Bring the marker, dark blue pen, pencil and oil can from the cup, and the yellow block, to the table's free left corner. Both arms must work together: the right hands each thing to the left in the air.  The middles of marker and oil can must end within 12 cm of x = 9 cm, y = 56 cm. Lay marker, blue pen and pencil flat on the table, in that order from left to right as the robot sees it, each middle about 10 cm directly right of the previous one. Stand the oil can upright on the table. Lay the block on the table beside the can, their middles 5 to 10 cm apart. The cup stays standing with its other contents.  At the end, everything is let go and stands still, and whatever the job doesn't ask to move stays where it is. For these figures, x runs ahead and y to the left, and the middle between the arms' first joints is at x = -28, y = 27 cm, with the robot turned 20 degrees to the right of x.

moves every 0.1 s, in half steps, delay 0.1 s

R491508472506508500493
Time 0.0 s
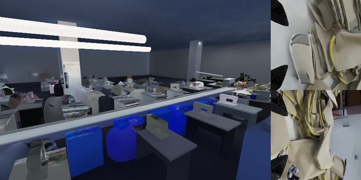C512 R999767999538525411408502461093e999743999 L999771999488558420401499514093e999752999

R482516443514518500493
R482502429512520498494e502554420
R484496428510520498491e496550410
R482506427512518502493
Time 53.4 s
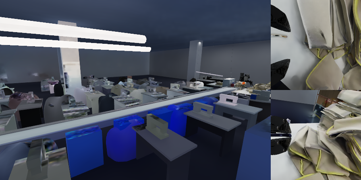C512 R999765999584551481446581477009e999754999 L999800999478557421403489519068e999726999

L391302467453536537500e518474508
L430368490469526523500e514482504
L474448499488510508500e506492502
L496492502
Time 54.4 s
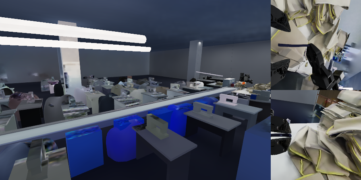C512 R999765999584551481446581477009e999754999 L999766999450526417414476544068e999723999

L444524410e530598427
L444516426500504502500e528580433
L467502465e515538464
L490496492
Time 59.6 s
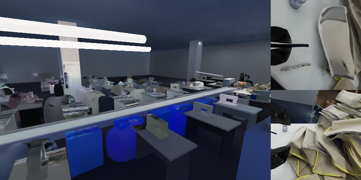C512 R999765999584549478447580474051e999754999 L999813999493568427401500511008e999722999

R521500451478500497500e507492472
R523502449474498497500e509490466
R524498441470498497500e509488464
R526498441466496499500e509486460
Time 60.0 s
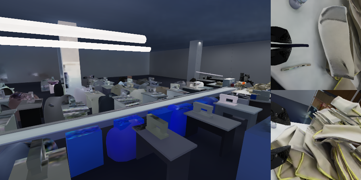C512 R999765999586542469449576460051e999752999 L999813999492568428401500511008e999722999

R528496439460492499500e511482456
R528496443456488501500e509480456
R525498447454486503500e511478454
R525498453452480505500e511474452
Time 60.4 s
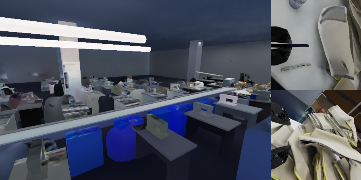C512 R999763999588530464453560435051e999749999 L999813999492568428401500511008e999722999

R523504461450476509500e511470450
R517510464448474513500e509466450
R513522474447468519500e509464452
R503534478447464525500e509462452
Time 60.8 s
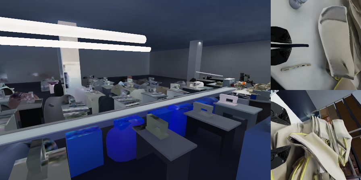C512 R999764999593524472466527410051e999742999 L999813999492568428401500511008e999722999

R491544478447462529500e509458454
R477560475449460535500e507456456
R459574471453460541500e507454460
R439580464457462547500e505454462
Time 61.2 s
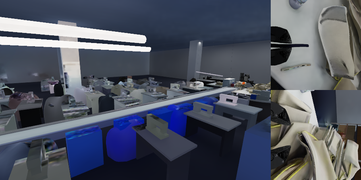C512 R999775999592537489494485401051e999734999 L999813999492568428401500511008e999722999

R417586454459464553500e505452466
R398582443462466557500e503452468
R376578433466468559500e503450470
R358566422470472561500e501452474
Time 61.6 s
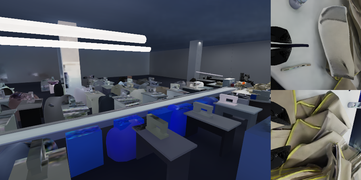C512 R999793999573569498532463413051e999725999 L999813999492568428401500511008e999722999

R340554412472478565500e501454478
R334534409476484563500e499454480
R330514411478488561500e498456484
R330498413480492559500e496460486
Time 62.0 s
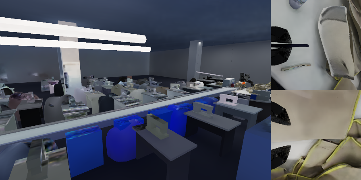C512 R999803999534594491562471427051e999715999 L999813999492568428401500511008e999722999

R338482422485496554500e498464488
R350472430487500550500e498466490
R366464440489502544500e498470492
R387462453491502538500e498476494
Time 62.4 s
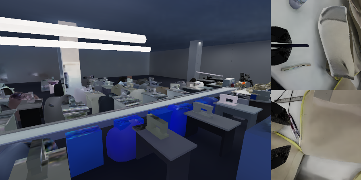C512 R999800999496598481572490432051e999708999 L999813999492568428401500511008e999722999

R409464463493504530500e498482496
R435474476495502520500e498486498
R462484485498502512500e498492498
R484494494e500496500
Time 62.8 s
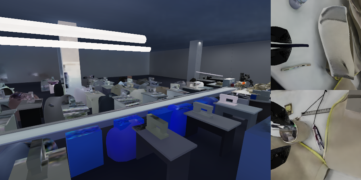C512 R999794999477595478572501430051e999705999 L999813999492568428401500511008e999722999

hold
hold
hold
hold
R500510498494510506487 L500512500
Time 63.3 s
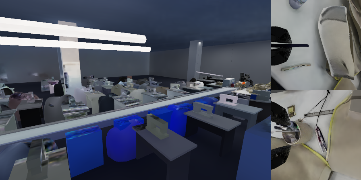C512 R999793999475594478572502430051e999705999 L999813999492568428401500511008e999722999

R498520494488520514487 L500522500
R504532500488522518476 L498528500
R502532500488522518482 L500528498
R500532498486524518488 L500528498
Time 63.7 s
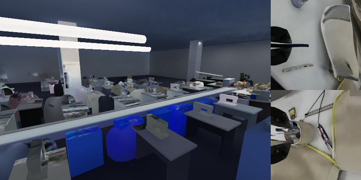C512 R999796999463589474560501420033e999708999 L999817999493569428401500510008e999724999

R498530498486524518500 L500528498
R498528502494514512500 L500526498e514510492
R492524500498508508500 L500526498e514508490
R488518496498504504500 L498522498
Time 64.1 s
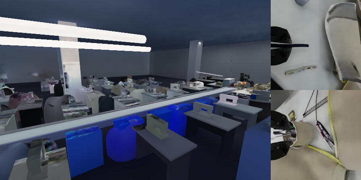C512 R999801999451583473549500413025e999714999 L999823999493569428401500510008e999726999

R492516498 L498520498
R490514498 L500510498498500500516
R490516498 L500504498498500500516
R492516500 L500500498500500500513
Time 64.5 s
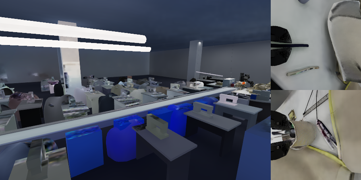C512 R999804999450582472548500412025e999716999 L999826999493568427401500510014e999728999

R494514500 L500500498500500500505
R494514500 L500488498
R494514500 L500478498
R496510500 L500484498
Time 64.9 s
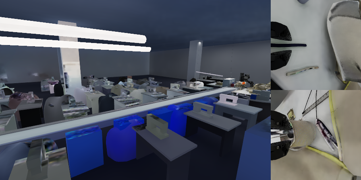C512 R999806999449582472548500412025e999717999 L999824999493568427401500511023e999727999

R502504500500500500484 L500486500500500500505
R504502500500500500484 L500482500500500502505
R502502500500500500488 L502482500
L502484500500500500515
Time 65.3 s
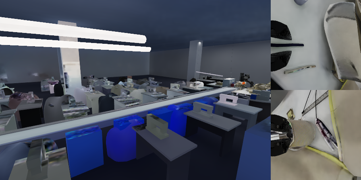C512 R999807999449582472548500412014e999718999 L999821999492568427401500511027e999725999

L500484500500500500514
L500486500500500500510
R500502500502500500505 L500488502
L500488502500498500514
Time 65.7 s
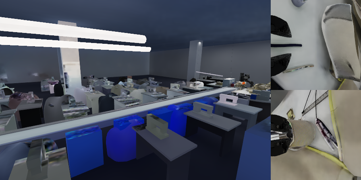C512 R999807999449582472548500412013e999718999 L999818999492568427401500511040e999724999

L500490500500498500514
L500490500500500500510e508490502
L500490500e510488502
L500492500
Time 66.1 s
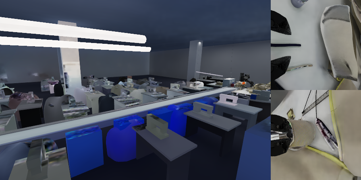C512 R999807999449582472548500412013e999718999 L999816999493568427401500510054e999722999

L500492500
L500494500
L500494500500500500514
L500494500500500500514
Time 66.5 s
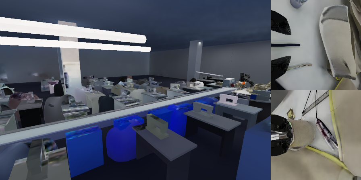C512 R999807999449582473548500412013e999718999 L999815999492568427401500511056e999721999

L502492500500500500510
L500492500
L500492500
L500492500
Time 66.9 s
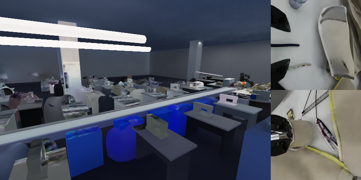C512 R999807999449582473548500412013e999718999 L999813999492568427401501511067e999720999

L500492500
L500494500
hold
hold
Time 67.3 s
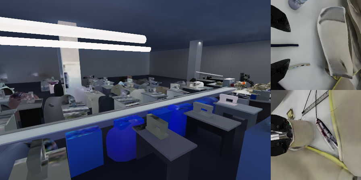C512 R999807999449582473548500412013e999718999 L999812999492568427401501511067e999720999

hold
hold
R506490504500498496500
R512478508502496494500
R522460507502492496500
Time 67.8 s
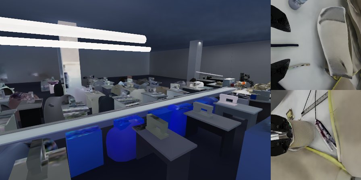C512 R999806999451583473549501413013e999717999 L999812999492568427401500511067e999720999

R530448501500490496500
R530440501498488496500
R524436501498488496500
R514426498498490496500
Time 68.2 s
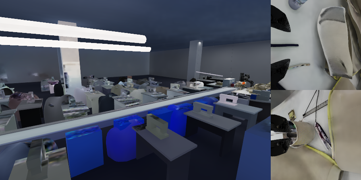C512 R999798999455585472555502417014e999711999 L999812999492568427401500511067e999720999

R506416494498490496500
R510414496498486496500
R516416500498484496500
R536426509498478498500
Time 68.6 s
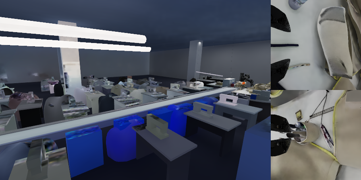C512 R999784999460587470563502422014e999703999 L999812999492568427401500511067e999720999

R552434515496474498500
R536460509496484500500
R508480496
R498492492
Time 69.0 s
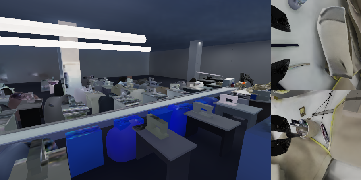C512 R999775999465587465573501431014e999699999 L999812999492568427401500511067e999720999

R498492492
R498492494
R498492494
R498494496
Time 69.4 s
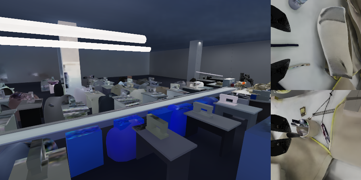C512 R999774999465587464573501431014e999699999 L999812999492568427401500511067e999720999

R498496498
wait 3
R504502500500500498500e498500500
R520508507502500492500e498504500
R542518517506498482500e498510502
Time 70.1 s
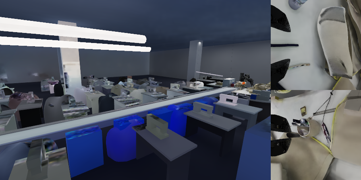C512 R999774999466587464572500431014e999699999 L999812999492568427401500511067e999720999

R563526528509498474500e498516502
R579530536511500468500e500520502
R597530547513500462500e502524504
R613526555515502456500e500528504
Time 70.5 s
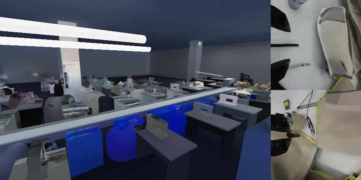C512 R999779999484594470571489431014e999702999 L999812999492568427401500511067e999720999

R624520561517504450500e502532506
R630510566519506447500e500536508
R632496572522510445500e498538510
R630482574524514443500e498542512
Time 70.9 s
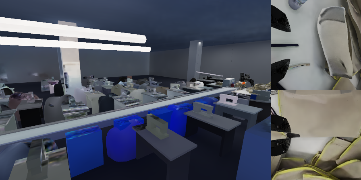C512 R999781999519596482561474425014e999708999 L999812999492568427401500511067e999720999

R626468571526516443500e498544516
R616456569528520445500e496544518
R604444565530522445500e493546520
R588436560531524447500e491546524
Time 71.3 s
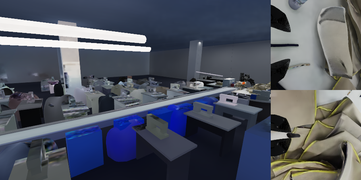C512 R999774999555583493537468413014e999716999 L999812999492568427401500511067e999720999

R569434552533528451500e489546526
R555432550535528455500e489546528
R539432545535528461500e489546532
R523434541535526465500e489546534
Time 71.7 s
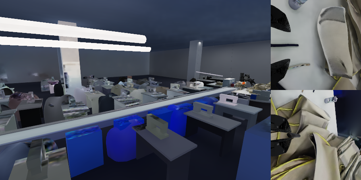C512 R999760999580560497508484402014e999725999 L999812999492568427401500511067e999720999

R509438540535524469500e487544536
R495448538535524475500e485540538
R487454540535522479500e485538540
R477460541532520483500e485536542
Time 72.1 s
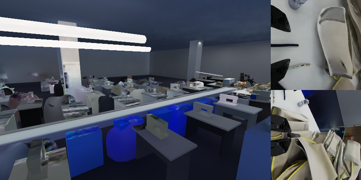C512 R999748999589544495489510401014e999734999 L999812999492568427401500511067e999720999

R469466541528518487500e483534544
R465470543526514489500e483530544
R461476547524512493500e483528544
R459482547520510497500e483524542
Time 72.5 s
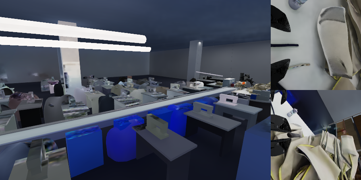C512 R999742999592538493479532407014e999740999 L999812999492568427401500511067e999720999

R459484549516508496500e483522542
R457488547514506498500e483520542
R459492545512504500500e485516538
R461492541510504500500e487514536
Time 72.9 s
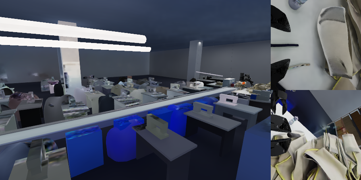C512 R999739999592539493475542413014e999744999 L999812999492568427401500511067e999720999

R463494539508504502500e487512534
R467496533506502502500e489510528
R473498529e491508524
R479500523502502502500e491506522
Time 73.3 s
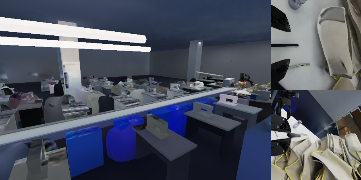C512 R999738999591540493473546415014e999746999 L999812999492568427401500511067e999720999

R486500518e496504514
R492498510e498502508
R496500504e498500504
hold
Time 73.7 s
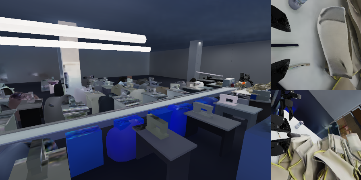C512 R999738999591541493472546416014e999747999 L999812999492568427401500511067e999720999

hold
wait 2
L490490482496504502500e502508496
L464460435482516504500e506526486
L429414376464532503500e511550472
